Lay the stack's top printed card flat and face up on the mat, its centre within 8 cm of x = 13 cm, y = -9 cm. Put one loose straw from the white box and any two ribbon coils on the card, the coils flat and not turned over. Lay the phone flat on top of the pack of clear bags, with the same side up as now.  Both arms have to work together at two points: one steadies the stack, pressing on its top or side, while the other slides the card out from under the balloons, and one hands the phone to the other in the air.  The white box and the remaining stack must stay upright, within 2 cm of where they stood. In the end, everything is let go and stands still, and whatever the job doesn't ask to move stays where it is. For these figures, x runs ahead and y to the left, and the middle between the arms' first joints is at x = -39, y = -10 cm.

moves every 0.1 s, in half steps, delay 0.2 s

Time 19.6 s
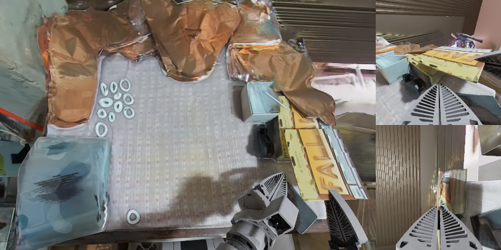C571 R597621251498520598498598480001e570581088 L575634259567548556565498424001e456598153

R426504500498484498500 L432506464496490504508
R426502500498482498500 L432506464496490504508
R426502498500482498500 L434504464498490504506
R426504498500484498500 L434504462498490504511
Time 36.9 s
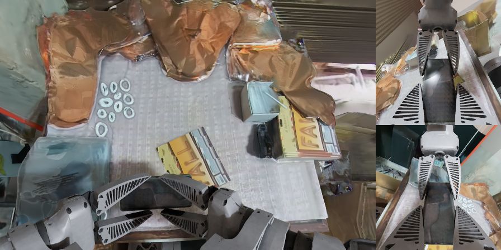C571 R492614248425557532498450586075e620582167 L485616247571560536503548413078e395550136

L500498500500498500460
L498498502500498500460
R500500500500500500526 L500500502
R500500500502500500526
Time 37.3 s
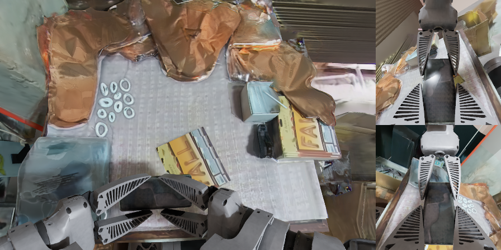C571 R492614248425557532498450586075e620582167 L485616247571560536503548413078e395550136

R500500500502500500524
R500500498500500500505
R498502496
hold
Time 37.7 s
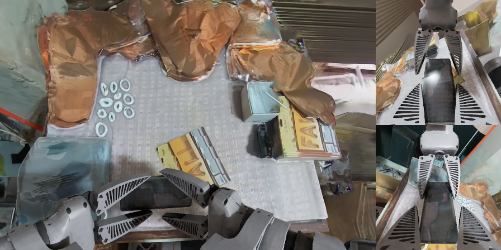C571 R492614248425557532498449586099e620582166 L485616247571560536504548413078e395550136

hold
R507486490
R513472485
R517474485
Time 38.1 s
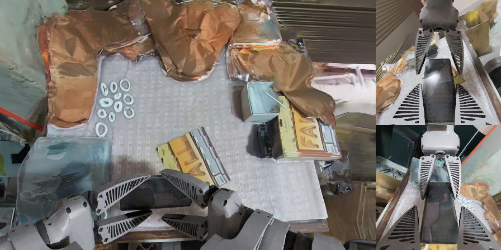C571 R492614248425557532498449586099e620582166 L485616247571560536504548413078e395550136

R513484485
R511488487
R509488488
R509492490
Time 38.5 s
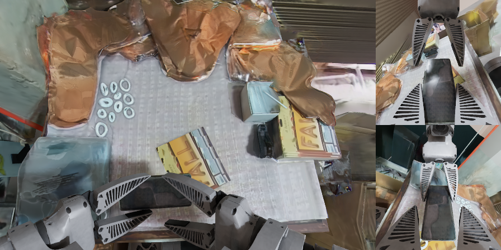C571 R494609245425557533498448586099e623580165 L485616247571560536504548413078e395550136

R508494492
R506494494
R506494494
R506492492
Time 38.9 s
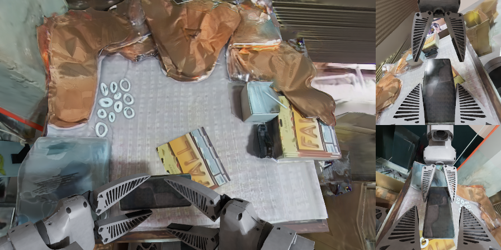C571 R495606244425557533498448586099e624579165 L485616247571560536504548413078e395550136

R506496492
R504500496
hold
hold
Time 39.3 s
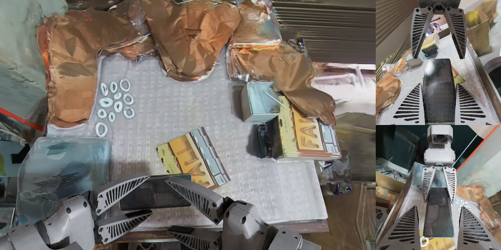C571 R496605243425557533498448586099e625579165 L485616247571560536504548413078e395550135

hold
R518504509498508504500 L472508502494488496490
R531504522498516508500 L444516507486474491490
R533510518496516508492 L432528504483466489490
R533510516495516510492 L430530500483466489490
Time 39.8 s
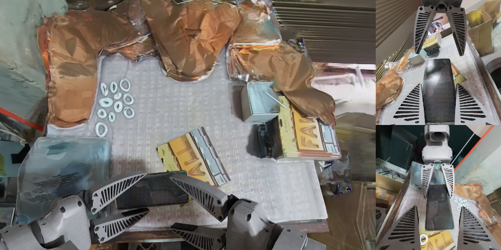C571 R499605245425556536503449586099e626579163 L481616249570559540510547412078e395550133

R535510520495516510492 L434530498483466489490
R535514518493516510500 L434530500483466489490
R535510520495518510494 L434528500483468489490
R533510520495518510500 L434526502483468489490
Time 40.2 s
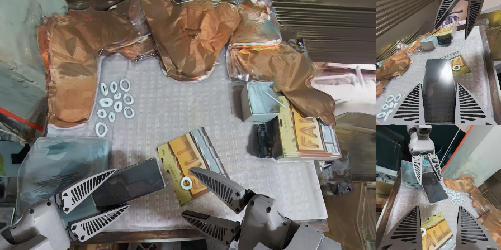C571 R506605250426552543516452586088e628579155 L467620250563560550535536413078e396552124

R531510518495516510494 L432524506483466489490
R533508520497518510500 L430524506485466489490
R533508520497518510494 L432524504485466489490
R533510520495516510500 L432524504485466489490
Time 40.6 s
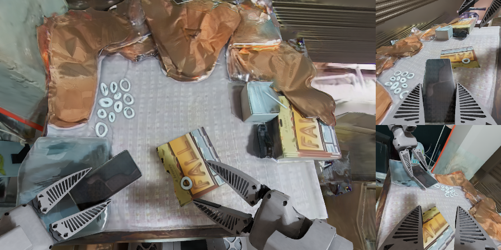C571 R515607257430548553532455583079e628580147 L451625252554561558559521422078e398554118

R535508522495516510494 L432522506485466489490
R535506524495518510496 L432520506485466489490
R533506522497518510493e480518467 L429520508485466489490
R537508524497518510495e478518467 L429520510485466489490
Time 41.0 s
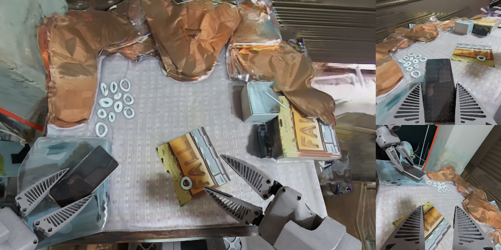C571 R521608261433546559543459580071e627582141 L439629253545564562575510435078e399556115

R541510526495520510494 L435524510490474491490
R539506526497520510500 L443526511494482494490
R539508524495518510494 L453536509496492498490
R539508524495518510500 L460542508
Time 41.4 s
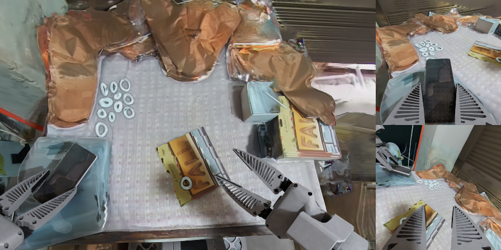C571 R529608266438542566555464575062e623585136 L425635254536568564588500452078e400559116

R539508526498520508494 L476528507e503512510
R539510526495520510500 L492516506e506514504
R541510526495518510494 L504508504
R541508526495518510500 L502504502
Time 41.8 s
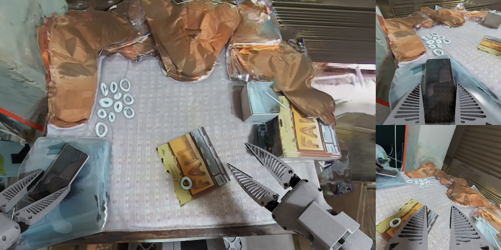C571 R537609272445540574568470567052e619588132 L418643255534569564589499454078e401561118

R539508526495520510494 L502502500500500498520
R539508526497520510495 L502500500500500498520
R541508526497518510493 L502494500500500498519
R541506526495518510500 L500490498500500500506
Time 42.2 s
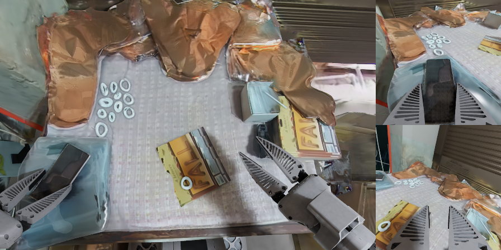C571 R544610277452538579577475559045e615590130 L419643255535568565589499454085e401562118

R537504524498518508494 L508464506500496500500
R533504524498516508500 L515442511500492500500
R527502520498512506500 L515446511500494500500
R531502522498514506500 L529474526500484498490
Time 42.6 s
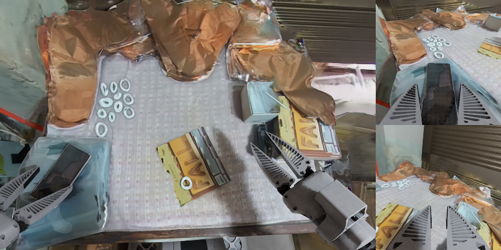C571 R552612281460537584585482549034e610593129 L420636257532568566590499457096e402562118

R537502526498518508500 L540490544500472498490
R540504528497520510492 L555492551500470498486
R540502528497518510492 L553486557502470498492
R538502530497518510492 L553486559502470498488
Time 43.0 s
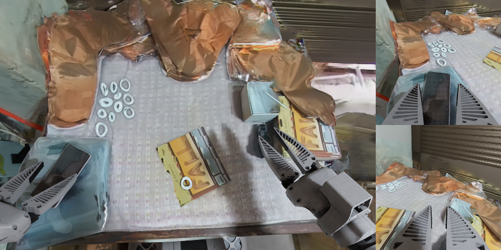C571 R559613286467537587591487540030e605595129 L426634263521569570596499472082e407571122

R538504530497520510500 L555486559502470496492
R536506532497522510493 L557488559504470496488e584574571
R534506534497522512495 L555492559504470496492e590564571
R524508535497518512494 L555496557502472496492
